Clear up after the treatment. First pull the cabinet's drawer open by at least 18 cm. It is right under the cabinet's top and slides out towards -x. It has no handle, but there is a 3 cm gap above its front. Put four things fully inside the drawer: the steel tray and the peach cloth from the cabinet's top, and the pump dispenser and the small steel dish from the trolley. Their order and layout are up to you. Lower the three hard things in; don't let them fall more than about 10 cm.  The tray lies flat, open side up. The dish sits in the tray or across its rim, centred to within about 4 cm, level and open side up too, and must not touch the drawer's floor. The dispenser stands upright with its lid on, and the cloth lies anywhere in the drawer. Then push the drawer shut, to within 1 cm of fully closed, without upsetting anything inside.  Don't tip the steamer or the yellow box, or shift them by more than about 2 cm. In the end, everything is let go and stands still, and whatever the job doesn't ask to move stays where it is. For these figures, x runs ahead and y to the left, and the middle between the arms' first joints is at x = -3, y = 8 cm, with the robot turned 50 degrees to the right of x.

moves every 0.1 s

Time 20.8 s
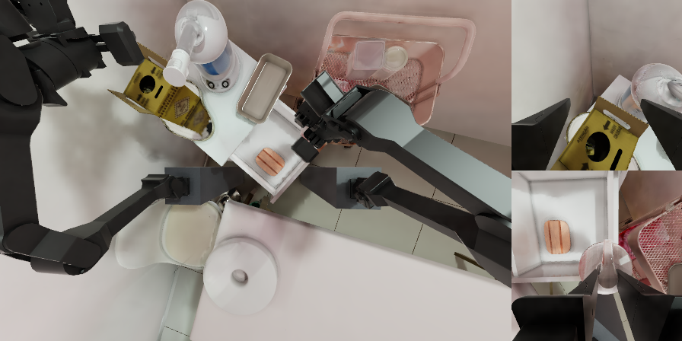C597 R528636272488599509566501575017 L415587318501567574600500499085

R492547486500494500490
R496553495
R499555499
R499552501
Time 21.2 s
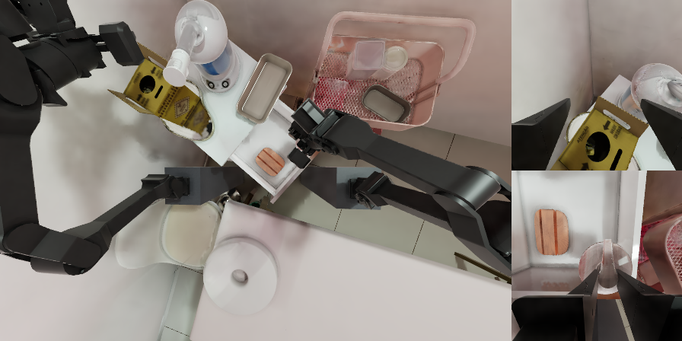C597 R526657269488599509563501578017 L415587318501567574600500499085

R499540501
R500530500
R499521501
R499517500
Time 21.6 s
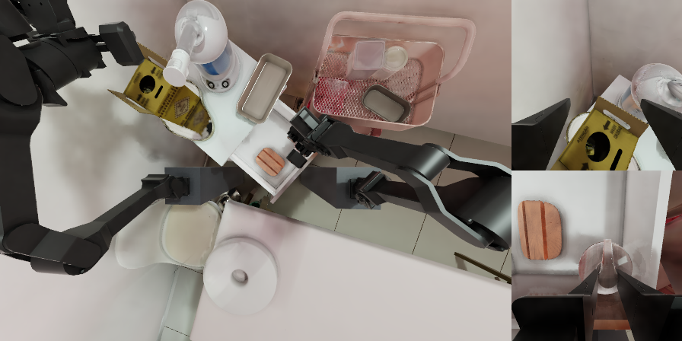C597 R526668269487599509563501578017 L415587318501567574600500499085

R499509500500500500535
R500503500500500500536
R500500500500500500531
R500500500500500500510
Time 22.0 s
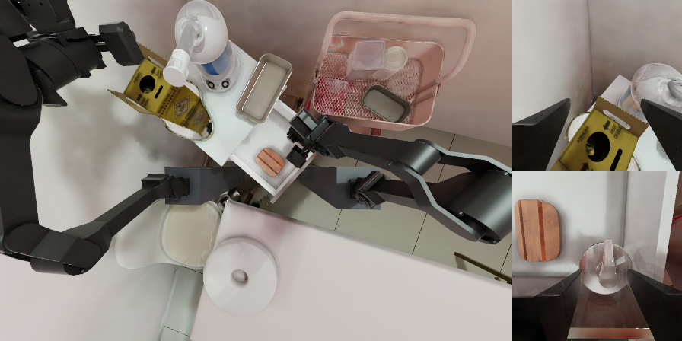C597 R526670269487599509563501578053 L415587318501567574600500499085

hold
hold
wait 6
R501492499
R502484499
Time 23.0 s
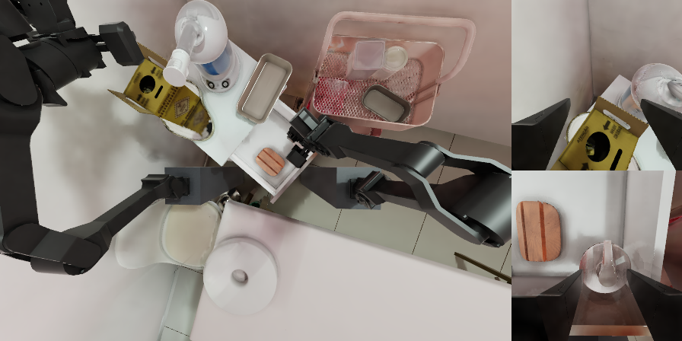C597 R526668269487599510563501578052 L415587318501567574600500499085

R503473499
R504465499
R513466509503507500500
R524474518505514500500
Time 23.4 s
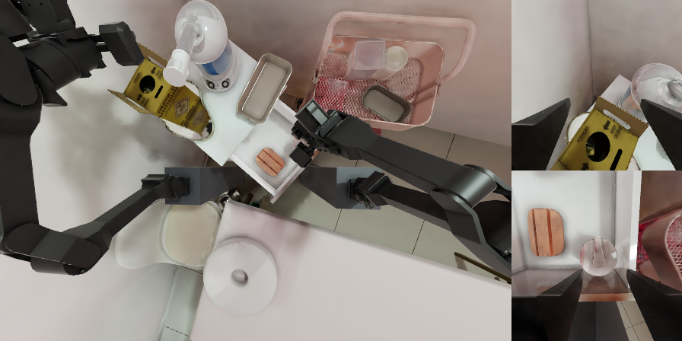C597 R530656271488599512567499574052 L415587318501567574600500499085

R539483531507523499477
R548487539509527499477
R554492543510529498491
R555495543510529498509
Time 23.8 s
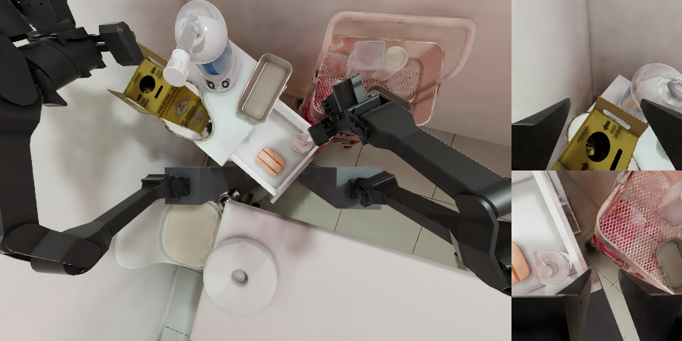C597 R549651286498596527590490543031 L415587318501567574600500499085

R556499543510528497500
R555501543510527496500
R554509542509525496500
R554514543509524496500
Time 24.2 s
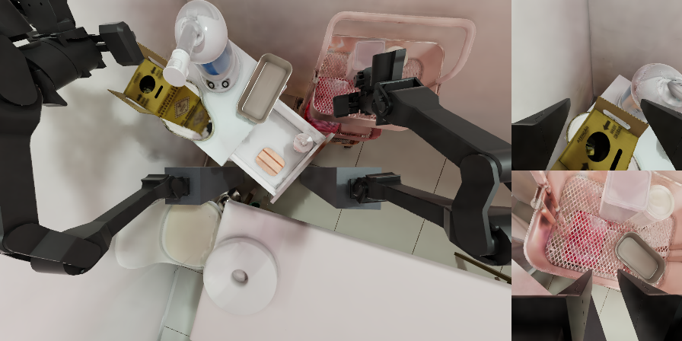C597 R571654303515592537598482506030 L415587318501567574600500499085

R546523537508519496500
R538529530507515495500
R524524519505509496500
R515515512503506498500
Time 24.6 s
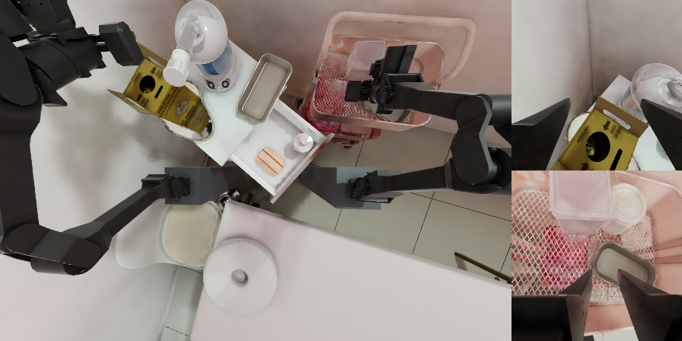C597 R585663314527587541596476486030 L415587318501567574600500499085

R506507505
R502502502
hold
hold
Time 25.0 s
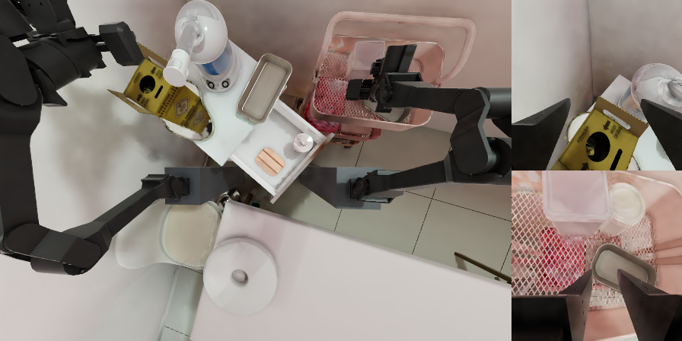C597 R586664315528587541596476485030 L415587318501567574600500499085

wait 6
R500507499
R501514499
R502528498
R502538499
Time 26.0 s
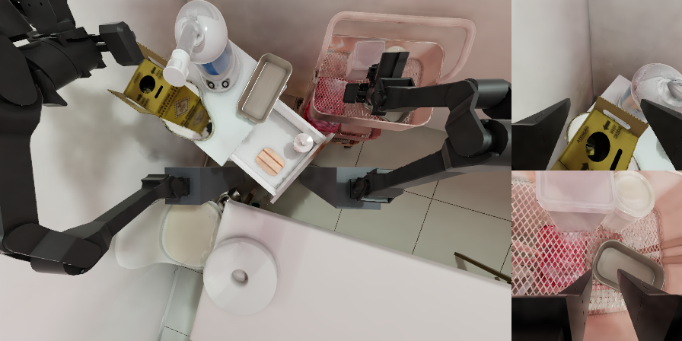C597 R586672314528587541596476485030 L415587318501567574600500499085

R502543499
R501542501
R502533503
R503524506
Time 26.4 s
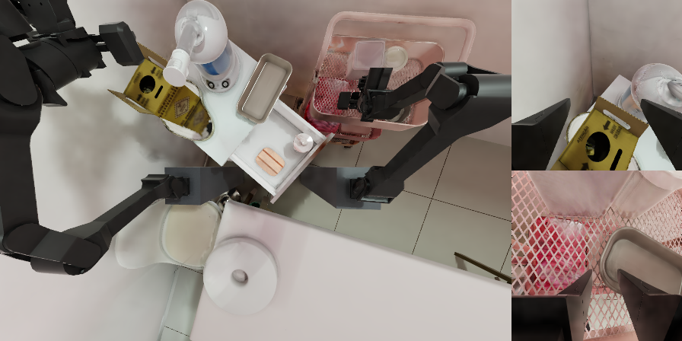C597 R587687314528587541596476485030 L415587318501567574600500499085

R504517506
R504513507
R503507504501499500470
R501503501501499500470
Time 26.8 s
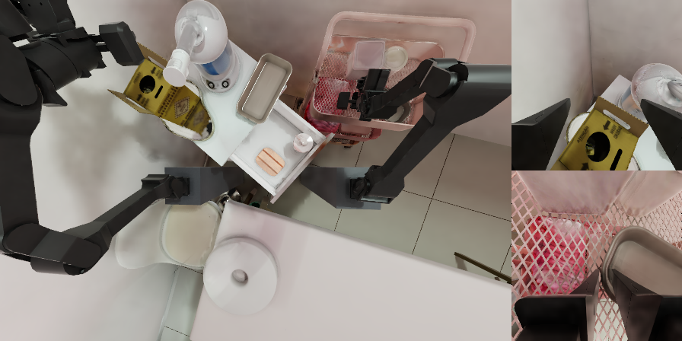C597 R588692316528587542596476485010 L415587318501567574600500499085

R500500501500500500485
R500500499499500500494
R500500500500500500494
R500501499500500500494
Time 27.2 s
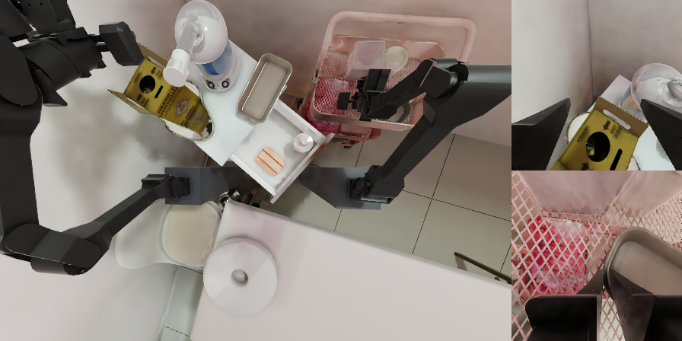C597 R588692316528587542596476485006 L415587318501567574600500499085

R501492499
R501483499
R501469499
R502459499
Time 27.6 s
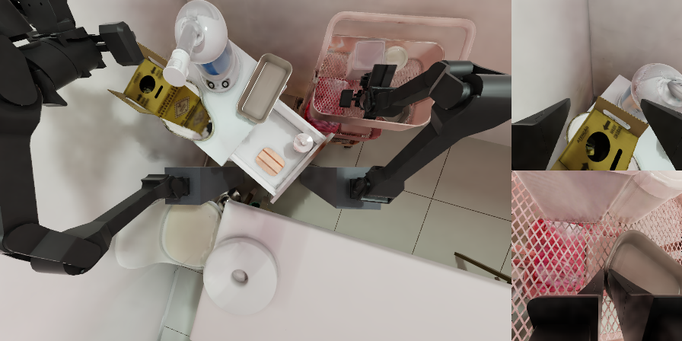C597 R588683316528587541596476485004 L415587318501567574600500499085

R502451499
R504448499
R503459501
R502473500
